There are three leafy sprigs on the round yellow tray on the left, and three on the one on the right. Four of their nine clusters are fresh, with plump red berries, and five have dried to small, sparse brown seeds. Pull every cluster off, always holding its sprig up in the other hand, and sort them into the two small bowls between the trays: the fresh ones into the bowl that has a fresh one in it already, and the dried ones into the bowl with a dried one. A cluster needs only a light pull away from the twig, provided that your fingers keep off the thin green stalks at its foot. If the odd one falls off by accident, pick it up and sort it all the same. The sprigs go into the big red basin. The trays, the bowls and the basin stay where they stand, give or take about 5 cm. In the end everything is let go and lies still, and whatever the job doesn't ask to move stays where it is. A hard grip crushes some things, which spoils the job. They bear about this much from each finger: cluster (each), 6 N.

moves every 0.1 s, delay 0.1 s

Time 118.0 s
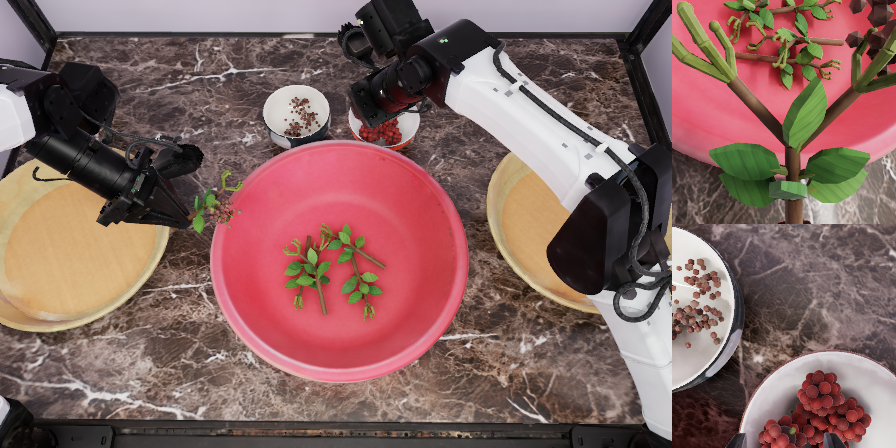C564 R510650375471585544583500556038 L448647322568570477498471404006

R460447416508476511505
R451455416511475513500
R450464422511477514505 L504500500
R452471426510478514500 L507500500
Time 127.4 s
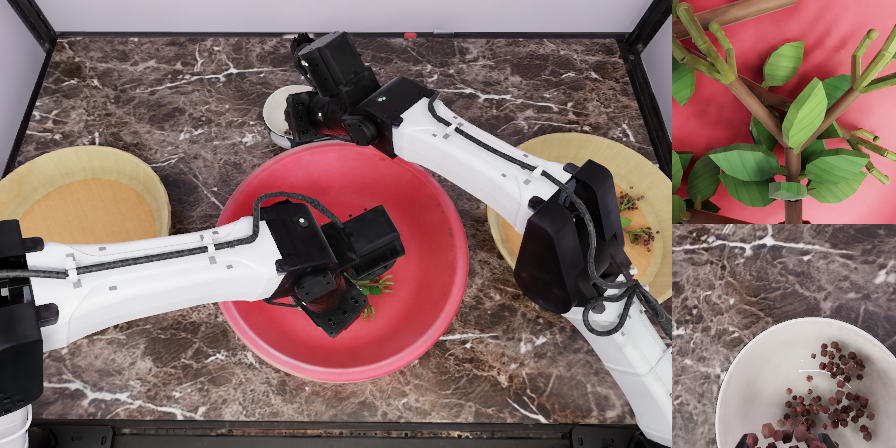C564 R483655376451568554586528543030 L498666299511599509568498427006

R503503500 L509499507504497498495
R500503498 L509499507504498498495
R499503497 L510499507504498498495
R499501498 L509499506504499498495
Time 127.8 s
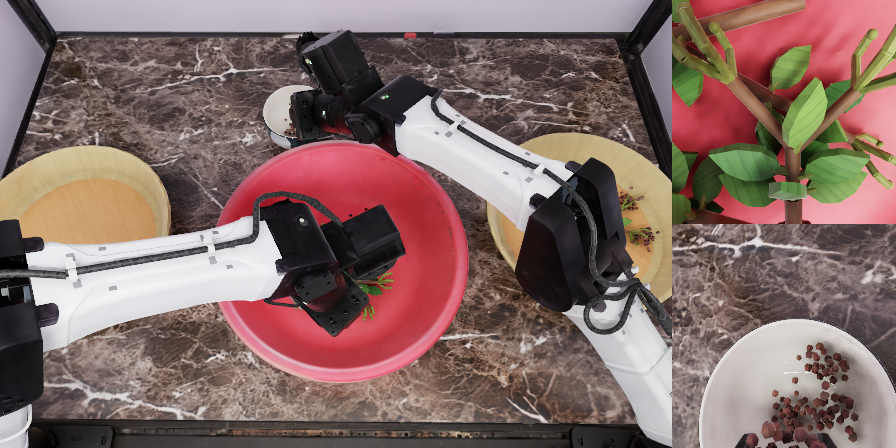C564 R484656377452568555586527542030 L498666299511599510570499428006

R499501498 L507500504503499499495
R499497499 L503501502
R499496500
R498495501
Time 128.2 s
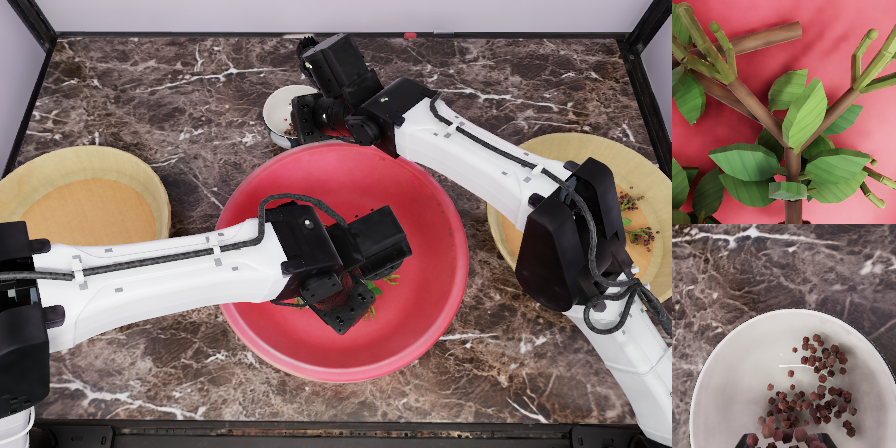C564 R485658376453570553587527542030 L500666301512598513570500429006

R498493501
R498493501
R498493501
R499493502
R499493501
R499494501
R498494501
R499494501
R499494501
R499494501
R498495501
R499495501
R499495501
R499495501
R498494500501499501508 L500500500500500500525
R498494500501499501508 L500500500500500500525
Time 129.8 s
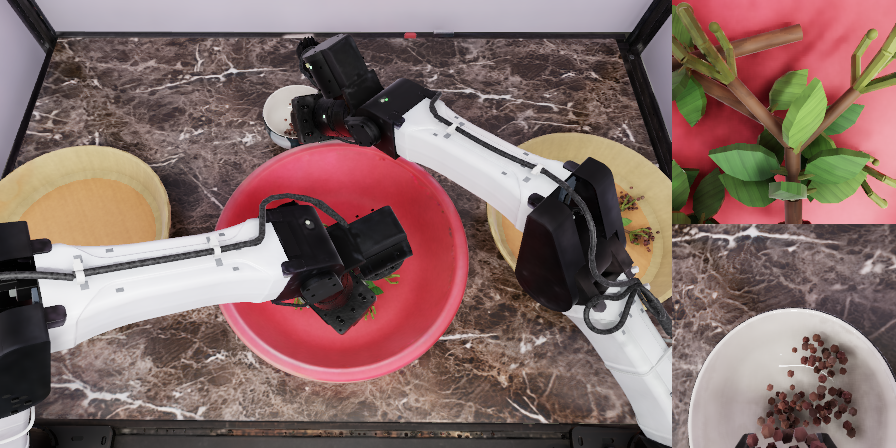C564 R485658376452569554587527542031 L500666301513598513570500429008

R500487499501499501506 L500497500500500500521
R501480498 L499495499
R509460490499503500500 L499487499
R517443481497506500500 L498481499
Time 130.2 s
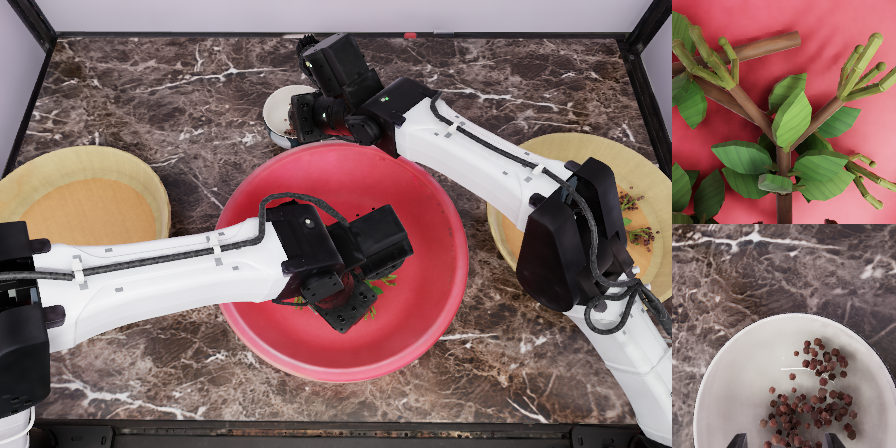C564 R485656377452569554586527542037 L501665301513598513570500429029

R542445471493518499500 L496470497500500500500
R565455465489529498500 L492462496501500500500
R583487461484538496500 L487454493503499499500
R589511463481543495500 L484443492505499496500
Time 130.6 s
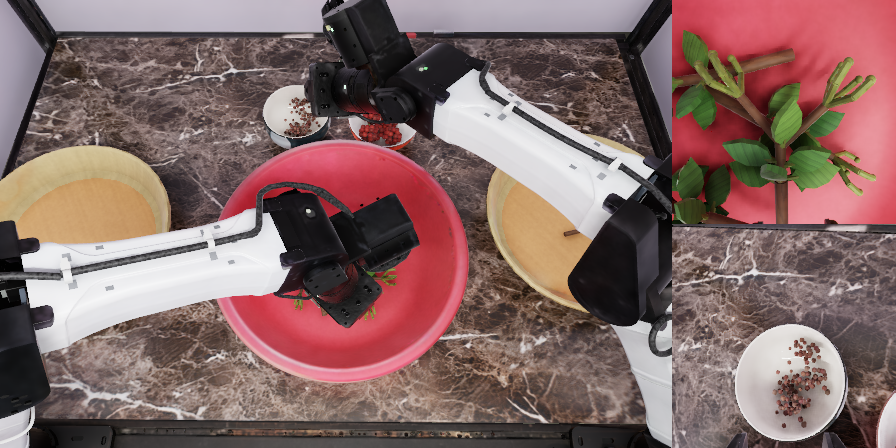C564 R498632369459568561591533524037 L501659301513598514570500429029

R593531466479546494495 L481434497509498492500
R598539467477548493495 L479432502512497489500
R601536466478549493494 L473441511514496488500
R605528467479550493500 L466455518516495488500
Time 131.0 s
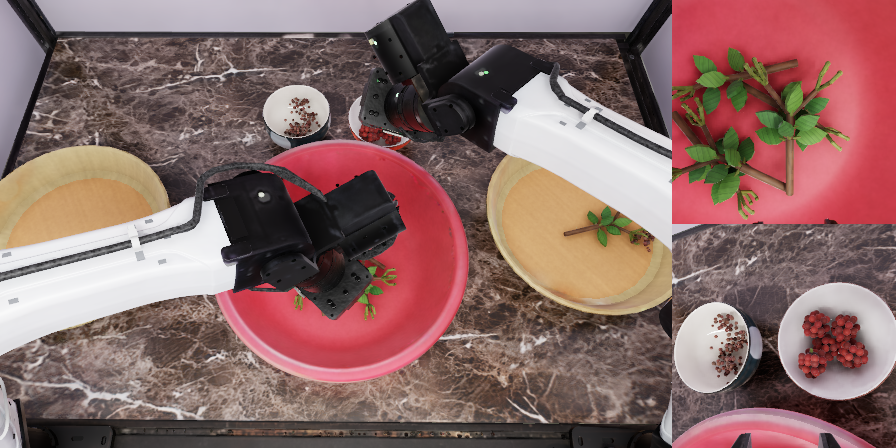C564 R518634360480578560593534487033 L499642302522595522571499430029

R606524464479550493500 L466466526516495488500
R606524460479550492500 L469468533518495486500
R606531456477548491500 L476467534518496486509
R605537452476547491500 L479468531518497486509
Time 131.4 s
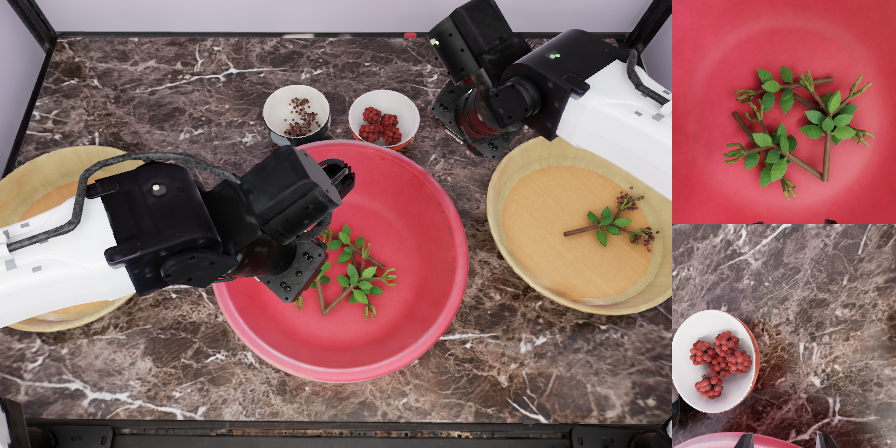C564 R548635353507587549572529437031 L488631308532587537576500434032

R602543451477543491500 L483470527517498487511
R598545450478541491500 L484473524516498488505
R586544453480535492500 L486476521514499490507
R575541457481530493500 L488478519513499491500
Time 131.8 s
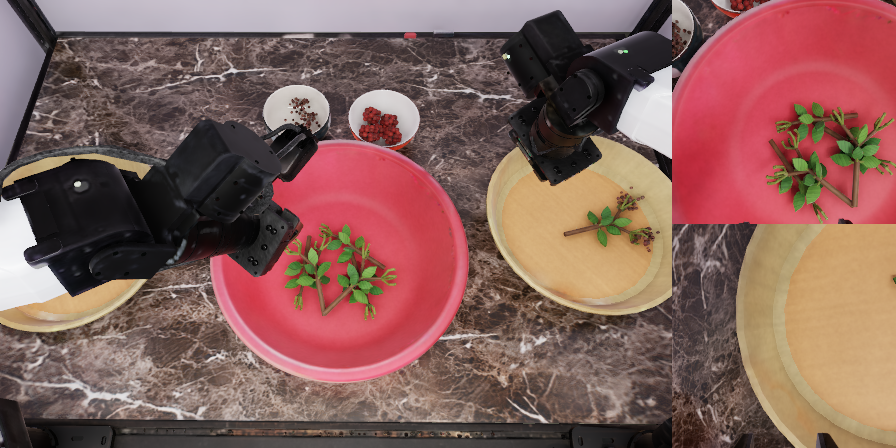C564 R573642345523592530544518412031 L483625314539579547577500437042

R559536462483524494500 L491481516511500492505
R548532465484519495500 L492485513509500493500
R534526469486513496500 L493488509507500495500
R525521471487509496500 L495490506506500495500
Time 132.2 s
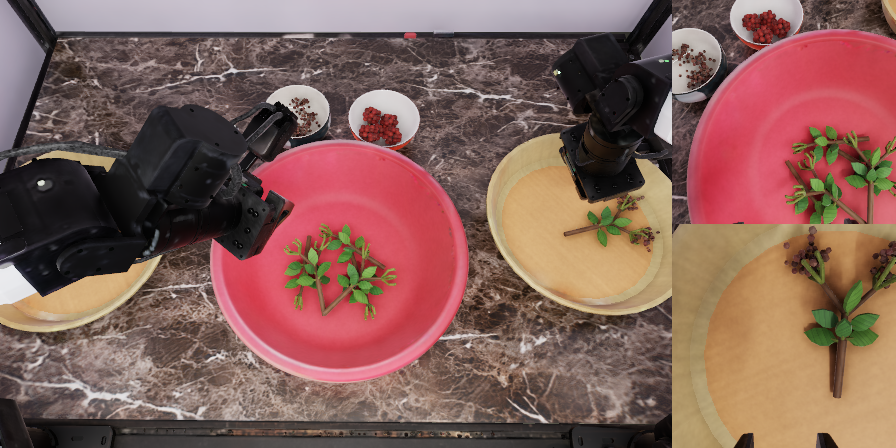C564 R592650339531594515520509402031 L480621319543573554578500438047

R516517475488506497500 L496492503505501496500
R510514477489503497500 L497494502504501497500
R508513478489502497500 L497494502504501498500
R507513478489501497500 L497495501503501498500
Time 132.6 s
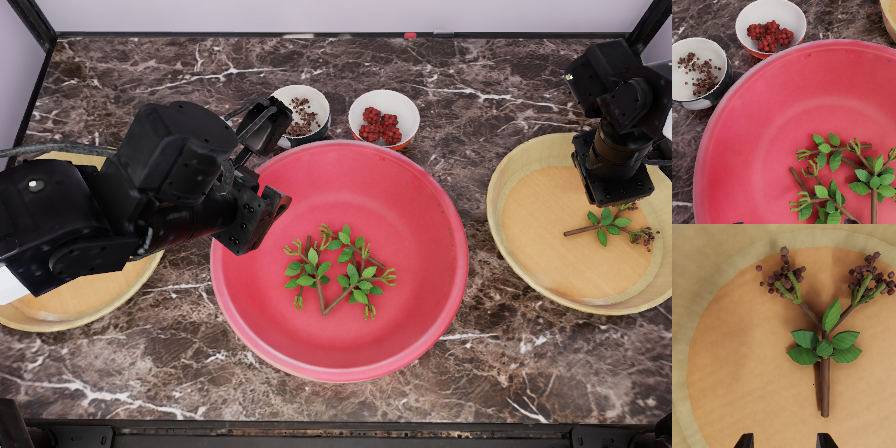C564 R594651338532594513516508402031 L480620320544571555578500438047

R507513478489501497500 L497495501503501498500
R507513478489501497500 L497495501503500497500
R506512480490501497500 L497496501503500498500
R505509484492501498500 L499496501
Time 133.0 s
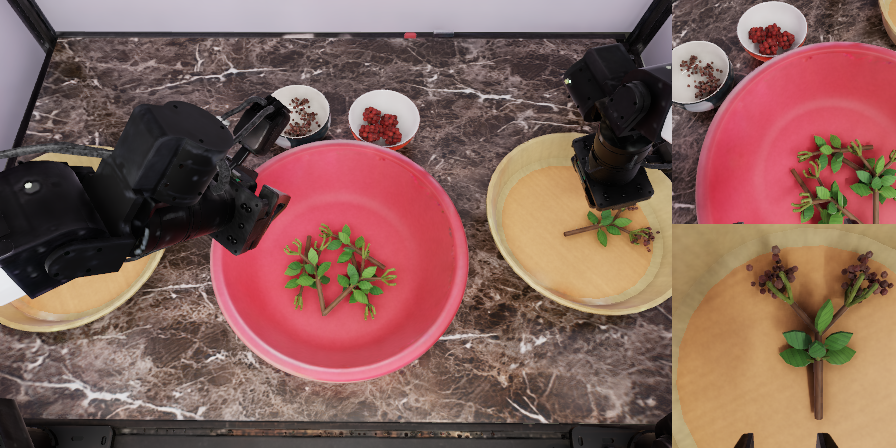C564 R595653336532594510516506401031 L480619320544570556578500438047

R503506490494501499500 L500498501
R502504495496500499500
R501504498
R500504500 L499502500
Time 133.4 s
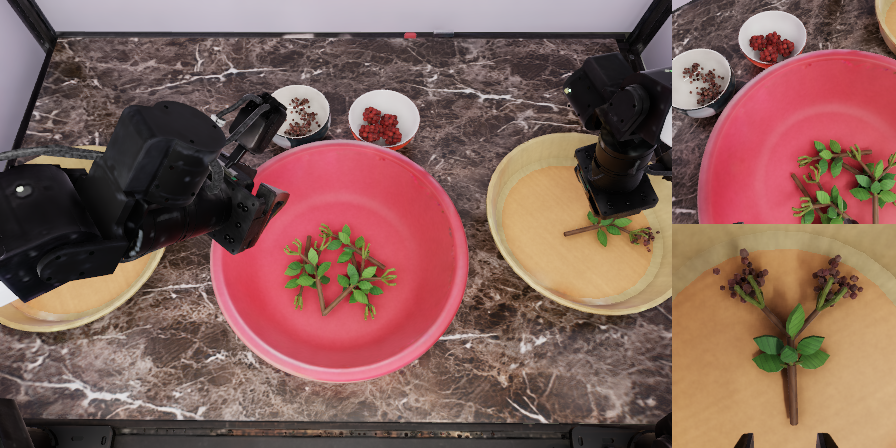C564 R596654333534594505515500401031 L480618320546568557578500437047

R499503502
R499502502
R499500502
R499499502
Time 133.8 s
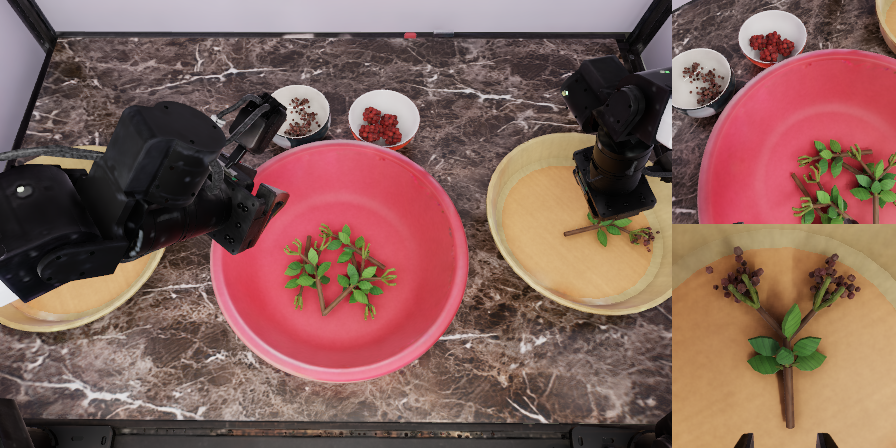C564 R596655332534594504515498401031 L480618320546568557578500437047

R499499502
R499499502
R499499502
R499499502
R499499502
R499499502
R500499501
R500499501
hold
R499506503502499500500
R498514506504498501500
R498529504504497501500
R499542501502496500500
R499541501502496500500
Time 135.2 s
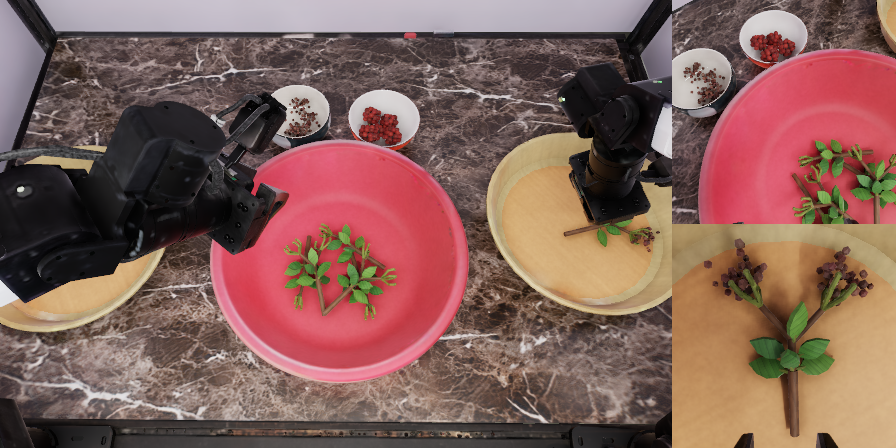C564 R596659332534594505516500401031 L480618320545568557578501437047

R498535505502497500500
R500526504501498500500
R501519500500499500500
R501513497
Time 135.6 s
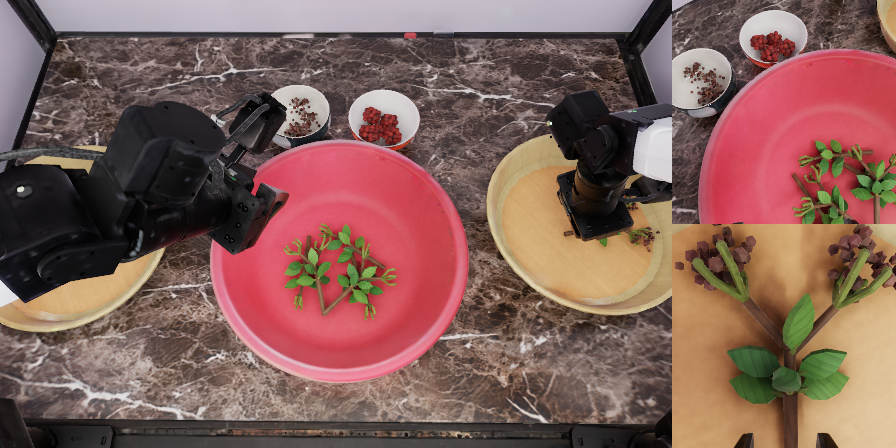C564 R596669332534594506518500402031 L480618320545568557578501437047

R501509496
R500506498
R501506498
R501506497
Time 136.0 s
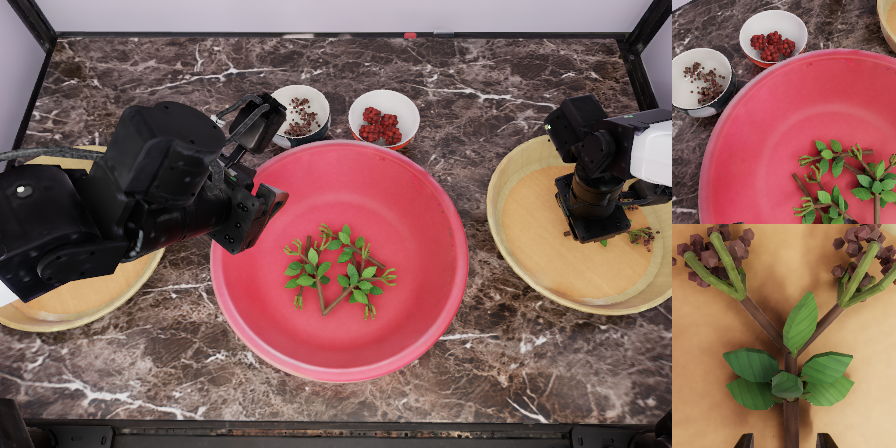C564 R596670332533594506518500402031 L479618320545569557578501437047

R501506497
R501505497
R500503498
hold
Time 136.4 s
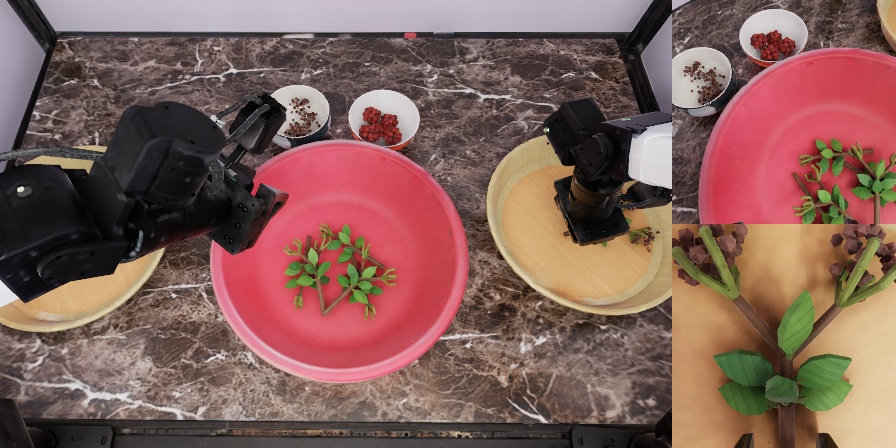C564 R596671331534594505518499402031 L479619320545569557578501437047

hold
hold
R500500500500500500469
R500500500500500500469
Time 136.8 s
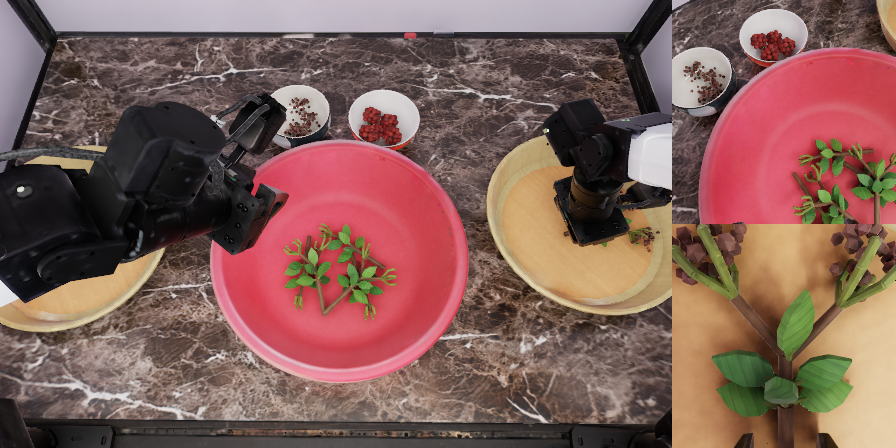C564 R596671331534594505518499402024 L479619320545569557578501437047

R500500500500500500483
R500500500500500500495
R500500500500500500495
R500500500500500500495
R500492500
R500484500
R500467500501497500495
R500451501502494501495
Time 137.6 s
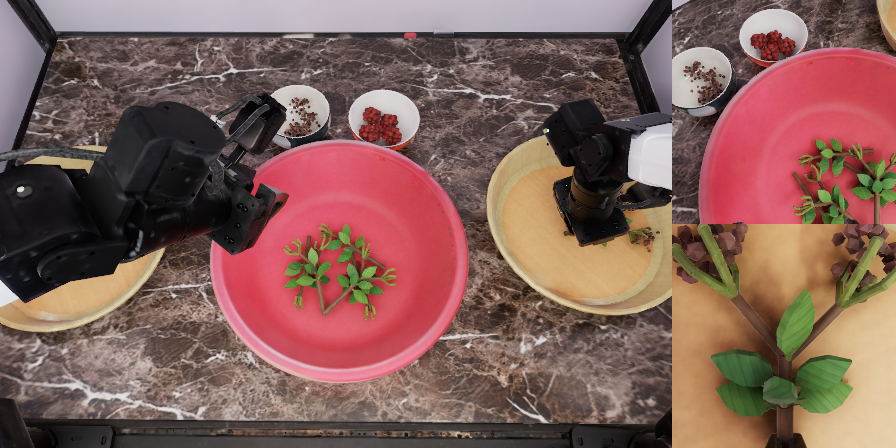C564 R596671331534594505519498402006 L479619320545569557578501437047

R496433503507483503495
R492422504511472505495
R484438500513462506495
R477458497513456506495
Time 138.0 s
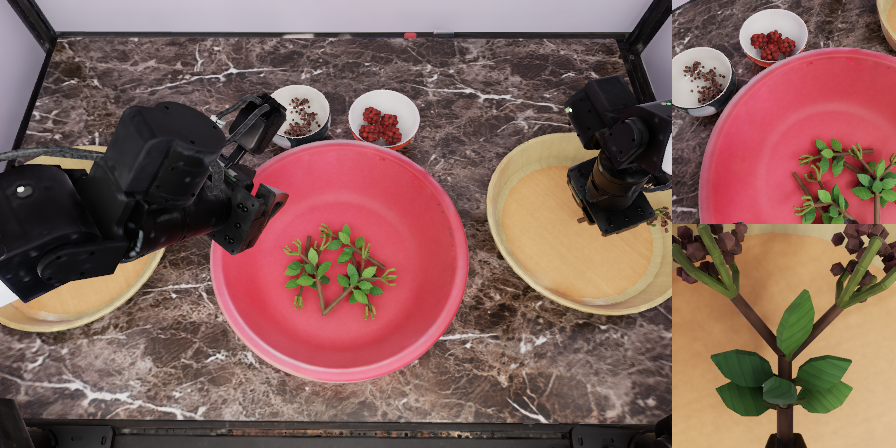C564 R595653332528594519537507407006 L479619320545569557578501437047

R470482494511453505495
R464494496512451506495
R461493503515450507495
R459488507518450509495
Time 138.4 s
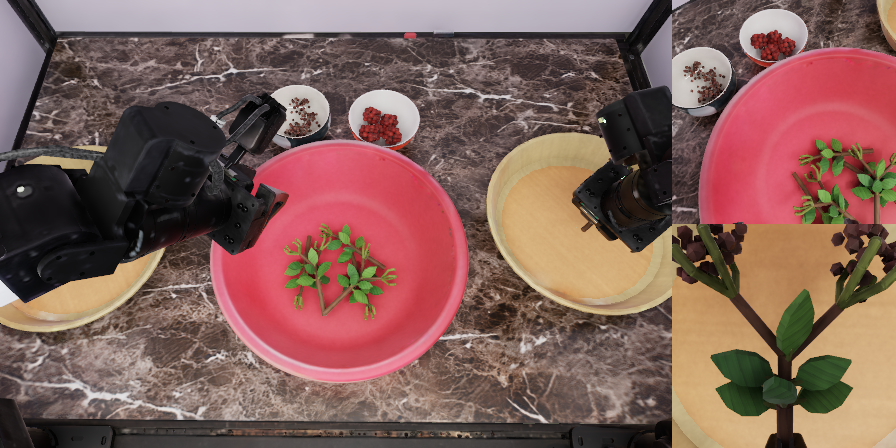C564 R589652326512594532571514431006 L479619320545569557578501437047

R457484509520450510495
R455483509521449510495
R455484508521449510495
R456483507521449511495
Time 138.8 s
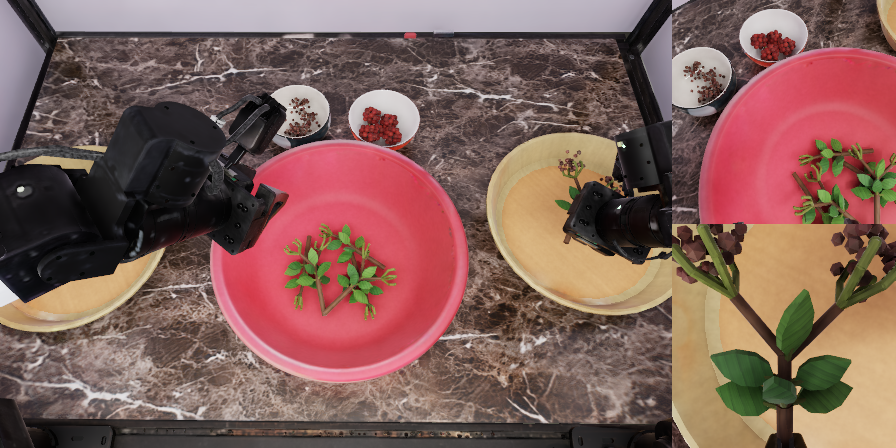C564 R579652324486590542592527472006 L479619320545569557578501437047

R456481506521449511495
R457480505522449512495
R457479503522449512495 L509501499500504499500
R457480501522449513495 L518503498500508499500
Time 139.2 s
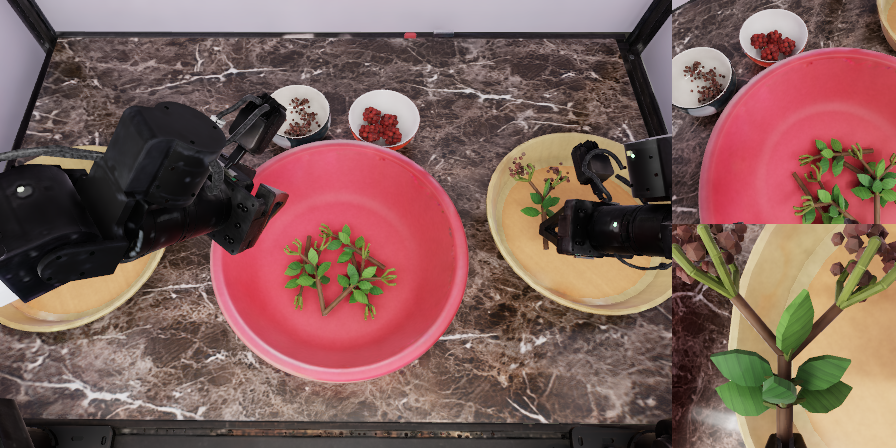C564 R569652323460583540592536518006 L479619320545569557578501437047

R457482500521449513495 L536505496500516499500
R458483498521449513495 L553506494501523498500
R459481498521450513495 L572502493502531496500
R459475500523451514495 L587492490503537492500
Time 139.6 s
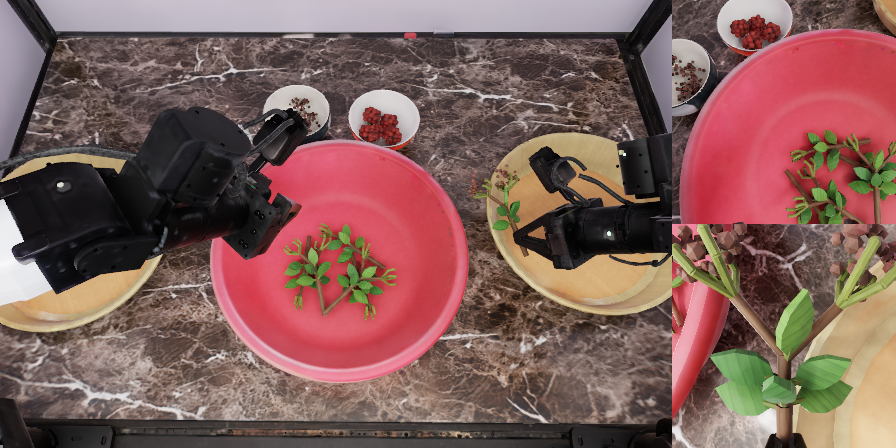C564 R560654320439576523571540558006 L487627320548574548569502428047

R464472502521457514495 L588485489504538490500
R470474499517464513495 L582484487504536489500
R475477497514470512495 L566484487504531490500
R477479495512473511495 L554483487504526491500
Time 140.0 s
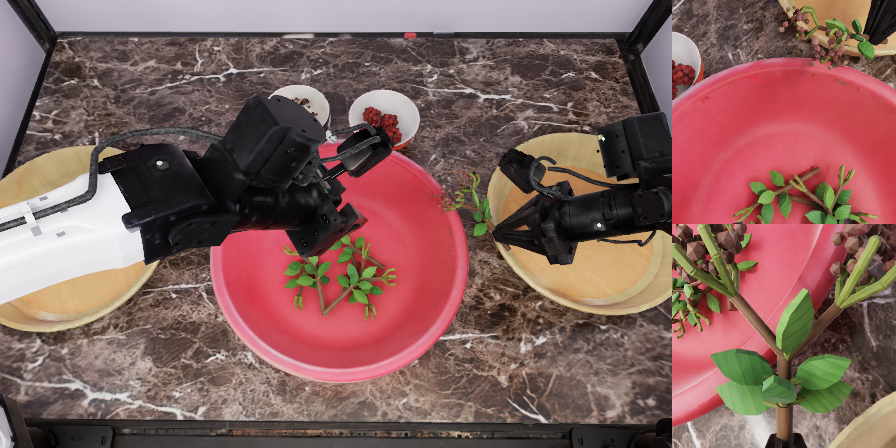C564 R554652321428568510544534583006 L508629319562572531545499411047

R477480495510474510495 L544482488504521492500
R476480495509475510495 L539482489504518492500
R480481496507481509495 L530482489503514493500
R485481496506487509495 L522484490502511494500
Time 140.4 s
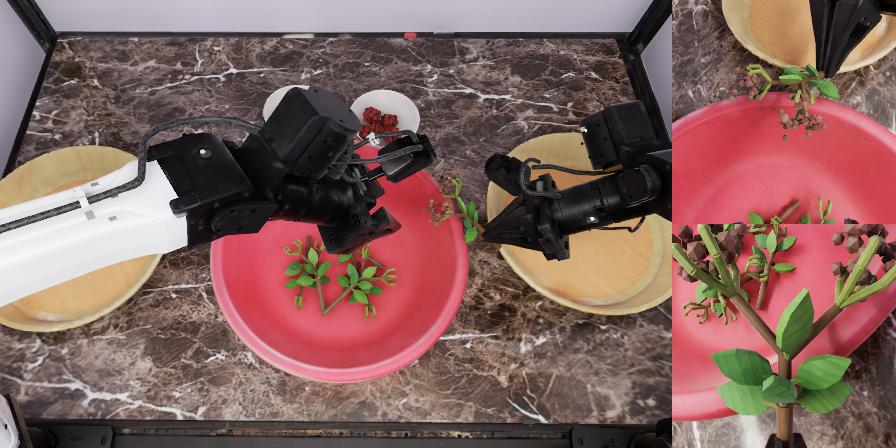C564 R550651320425566498524530592006 L516629318567570523532499405047

R488482496504492508495 L516484491502508494500
R489482499503495508495 L514484492502507494500
R490482500502496507495 L514485493502506494500
R490482500502497507495 L514485493501505494500
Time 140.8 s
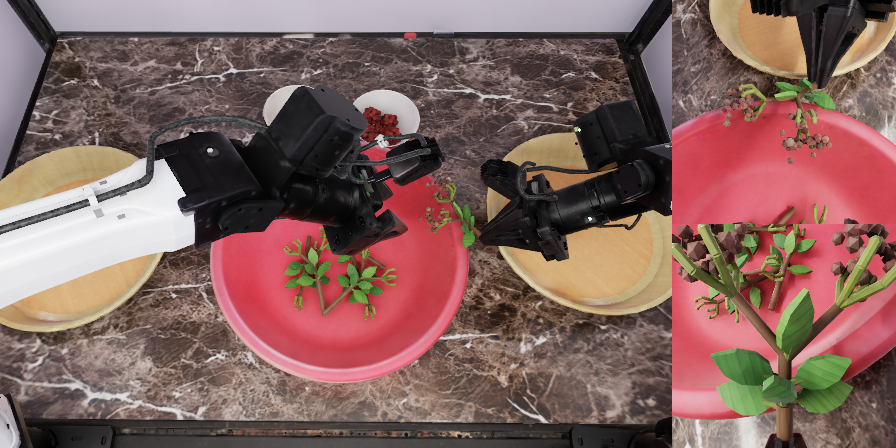C564 R549651319424565496520529594006 L517629317568570521530499405047

R491484501502497506495 L513485494501505495500
R493488501502498505495 L510488497502503496500
R496492500501499503495 L506494499501502497500
R498495500
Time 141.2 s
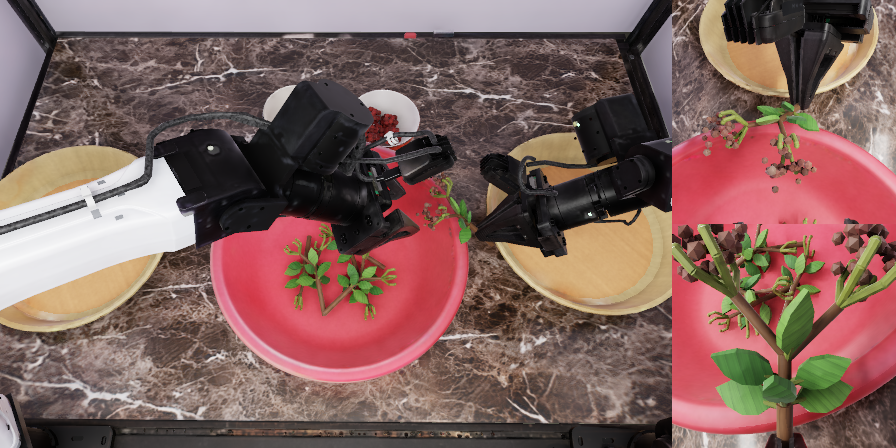C564 R547648319421561495516529594006 L520625315572566519526499403047

R500498500 L500503501
L498504501
L498505501
L498504501
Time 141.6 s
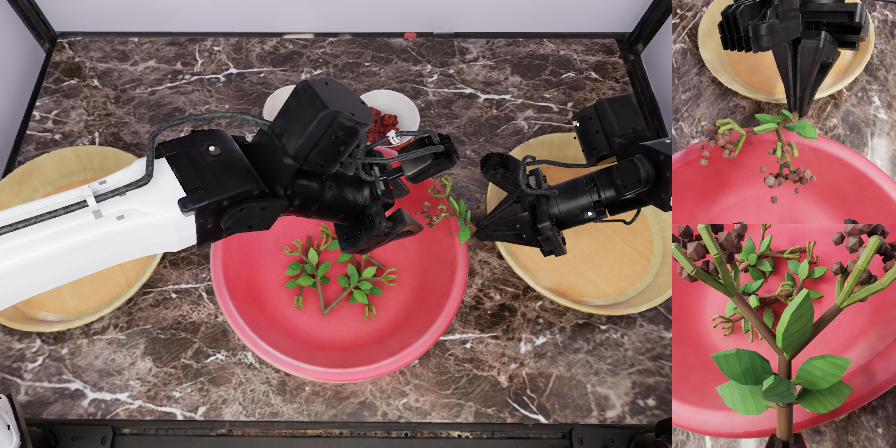C564 R547647319420560495515529594006 L521624315573565518525499403047

L498503501
L498504501
L498504501
L498503501
L498503501
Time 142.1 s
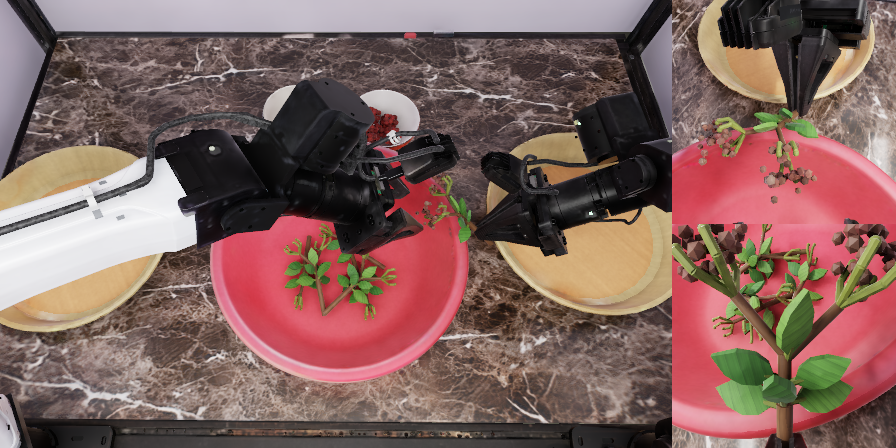C564 R547647319420560495515528595006 L521624315573565518525499403047

L498503501
L498503501
L498503501
L498503501
L498503500
L499502500
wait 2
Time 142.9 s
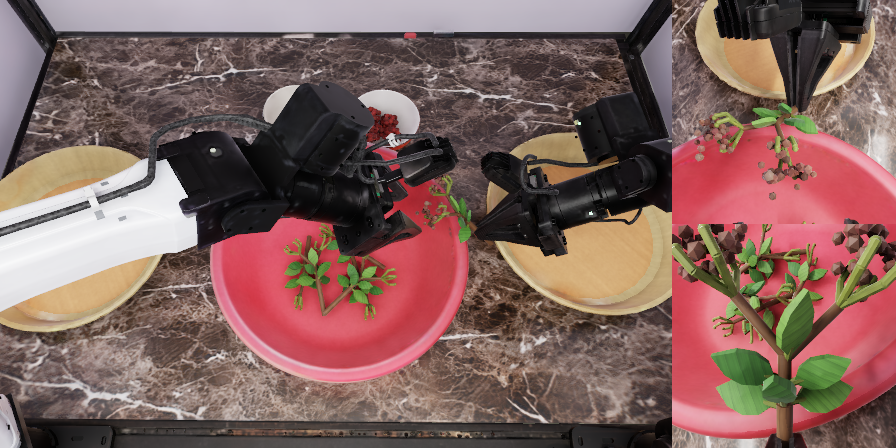C564 R547647319420560495515528595006 L521625315573566518525499403047

hold
L504502501
L508506502
L514511504
L520513506
L523510506
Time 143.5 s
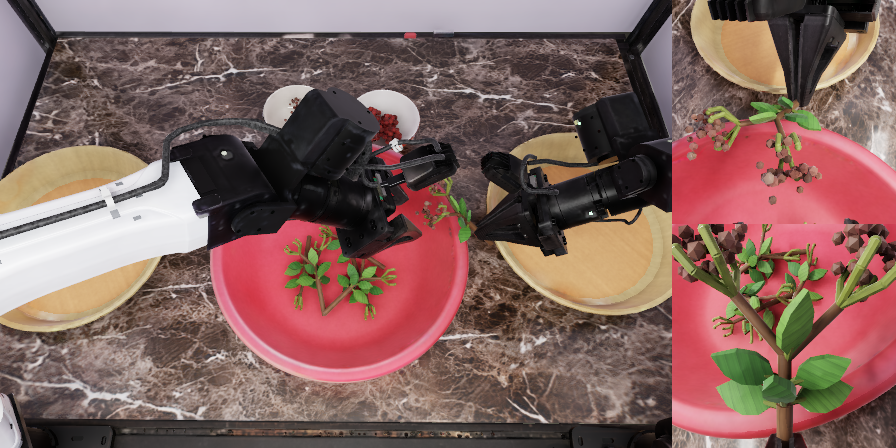C564 R547647319420560495515528595006 L522630316571568517525498403047

L526503506503499497500
L525492504504499495500
L522486503504499494500
L516482502503499494500
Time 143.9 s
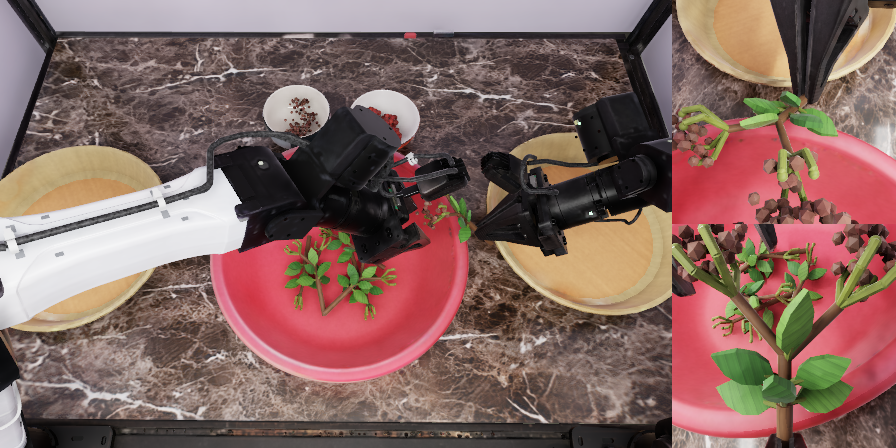C564 R547647319420560495516528595006 L526638317569570517525498403047

L512482502502499495500
L511482502502499495500
L510483501502500496500
L509484501502500496500
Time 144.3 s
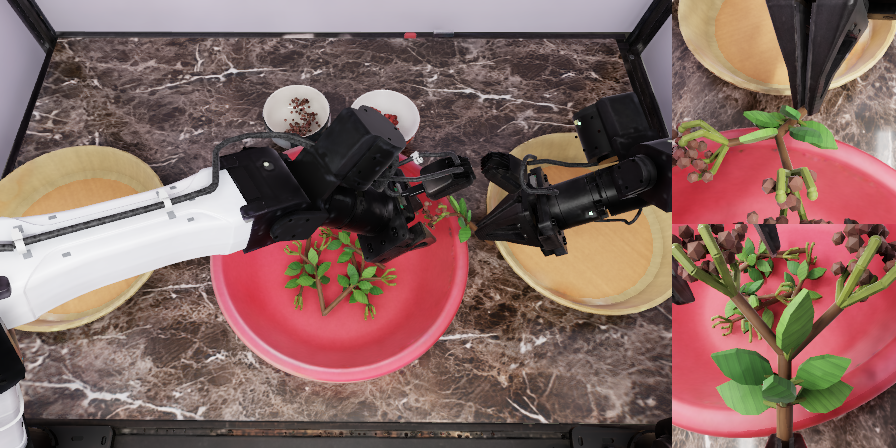C564 R547647319420560495516528595006 L527637317570569517525498403047

L509485500502500496500
L507487499502500497500
L505491499
L503494499501500499481
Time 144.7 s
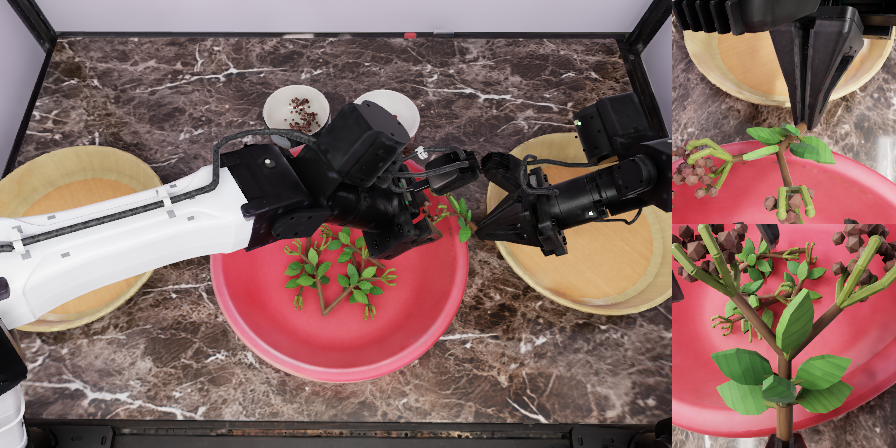C564 R547647319420560495516528595006 L529635318572567518525499403047

L501497500500499499481
L500500501500499500487
hold
hold
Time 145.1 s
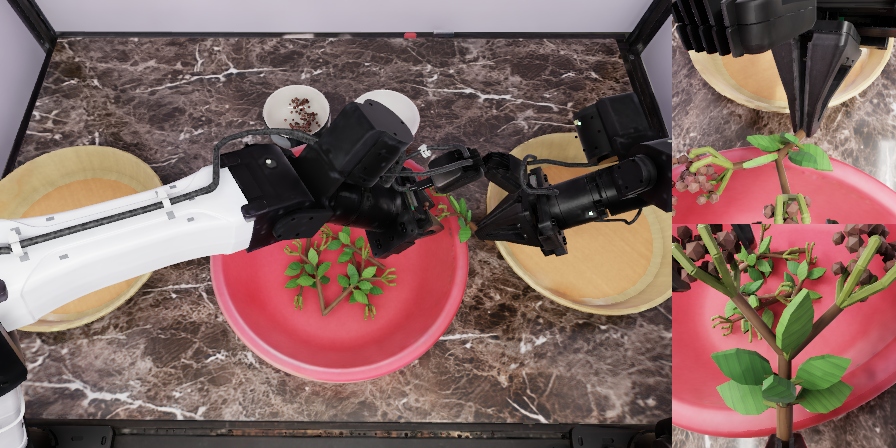C564 R547647319420560495516528595006 L530633318572567519526500403030

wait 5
L500496499
L499492499
L498487498
L497482497
L494477495
L490473493
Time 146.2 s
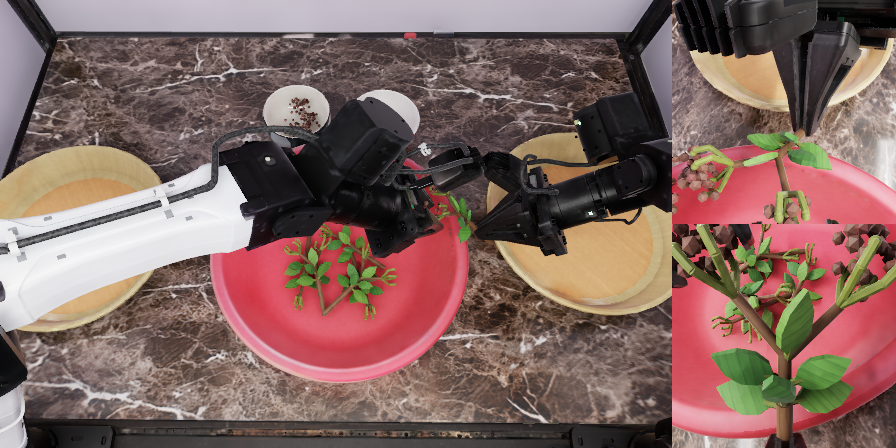C564 R547647319420560495515528595006 L529633318571568519526499404030

L482468490
L473462486
R500500500503497500495 L459467503502499500500
R500500500506495500495 L449476522503498503500
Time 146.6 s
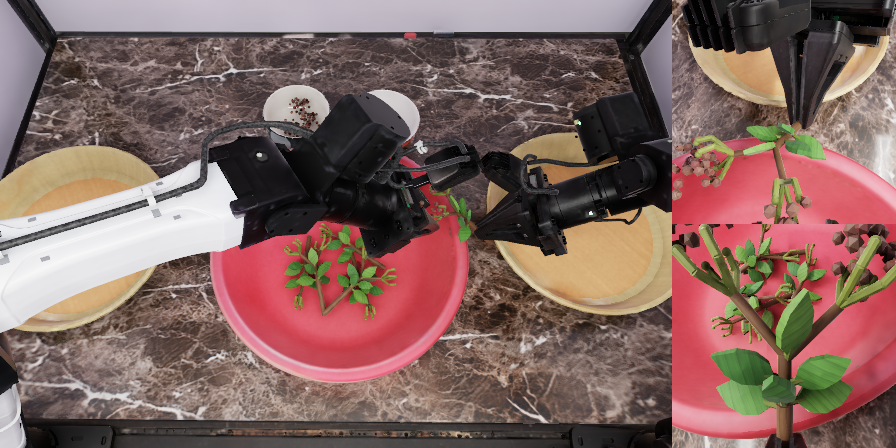C564 R547647319420560495516528595006 L526627316572567519526500404030

R500500500513489501495 L442498548502496508500
R499500500519483501495 L436521566501494514500
R499499500525478502495 L437529570501495516500
R499499500529474502495 L443530568501497516500
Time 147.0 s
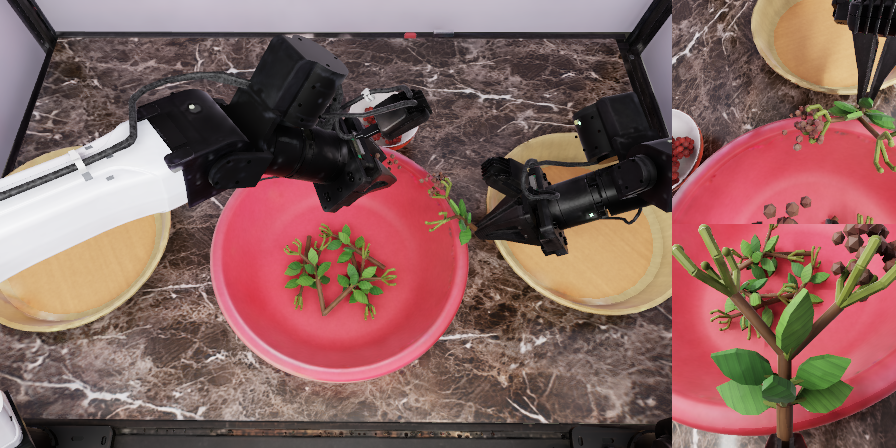C564 R547647319420560495507517598006 L512624332568568528535504406030

R498498501529474503495 L447530565501498516500
R498498502528474503495 L447530563501499516500
R498498501523478502495 L447528563501499516500
R498498501519482502495 L446527563500498516500
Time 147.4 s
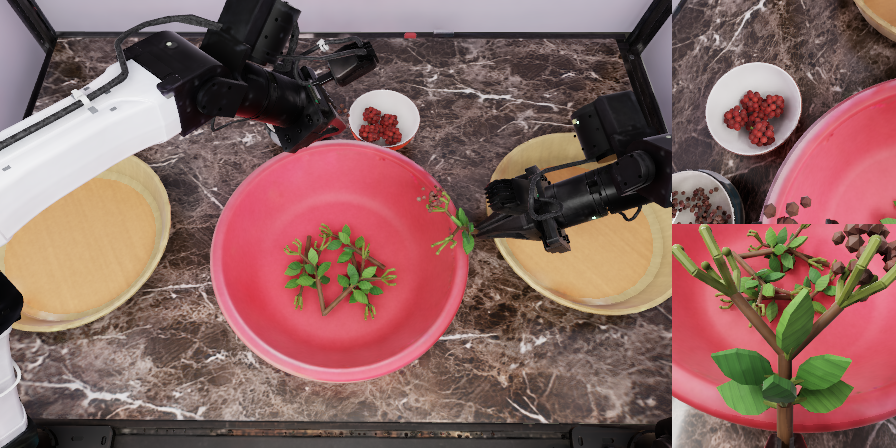C564 R547647319421561493485492598006 L497631356557574535541512409030

R498498500514486502495 L449530561501498515500
R498499500511488502495 L452533556501498515500
R497499501507491501495 L463542537498499514500
R497498502504494501495 L471547523496500513500
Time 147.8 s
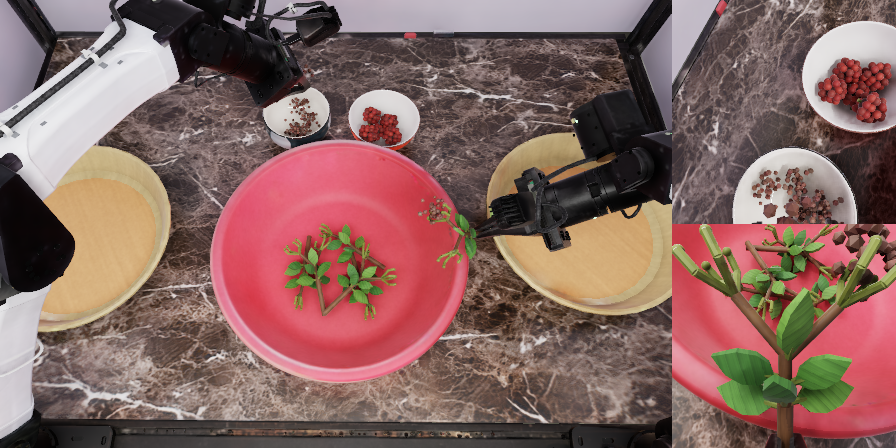C564 R547647319421561492472476593006 L483638381547577543545521413030

R497498501502496501495 L481548507493502512500
R497498501 L487545500493502510500
R498499500 L488540500494502508500
R498499500 L488539499494501507500
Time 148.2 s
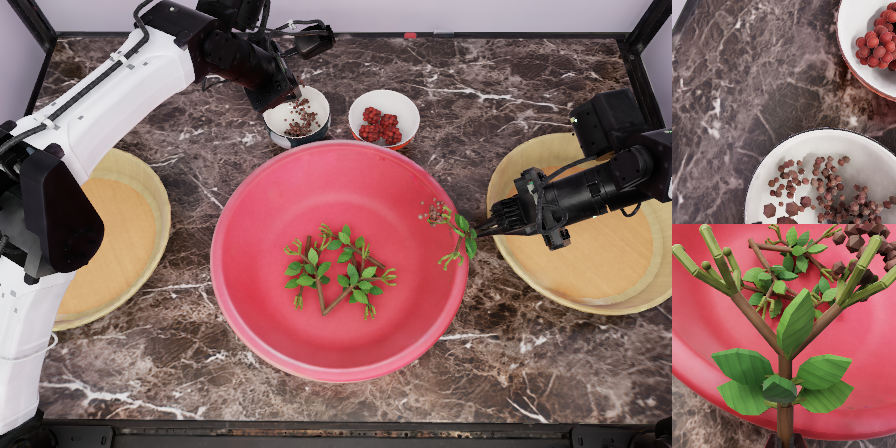C564 R547647319421561492470474592006 L481651384541583539543520412030

R498499500 L487535496494501507500
R498499500 L486535494493501507500
R498499499 L486526494494501506500
R498498499 L487520494495501506500
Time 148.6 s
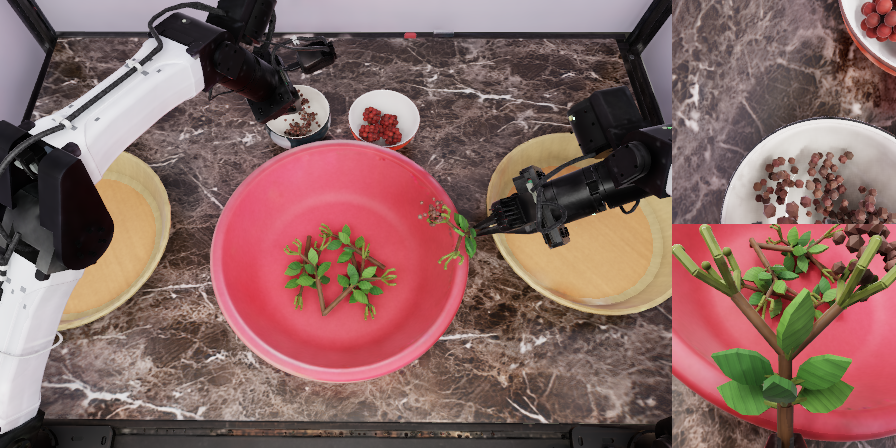C564 R547647319422561491469474592006 L481657383539585537542519411030

R498499499 L487517494495501505500
R499498499 L488516494495501505500
L488515494495501504500
L488514494495501504500
